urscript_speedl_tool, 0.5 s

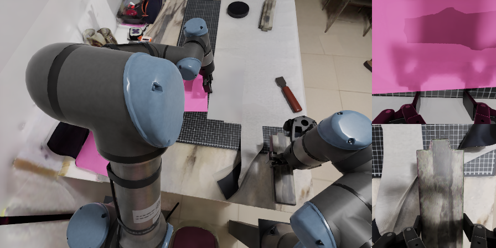R 277 648 136, 0 100 0, 99 0 -14, 66. L 66 732 526, 21 98 -3, 11 1 99, 70. Camera 742, -6 91 41, 100 6 0

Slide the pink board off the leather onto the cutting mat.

speedl(in_tool([0.000, 0.000, 0.000, 0.00, 0.00, 0.00]), a=5) # right
rq_move(182) # right
speedl(in_tool([0.011, -0.002, -0.003, 0.00, 0.00, 0.00]), a=5) # left
rq_move(52) # left
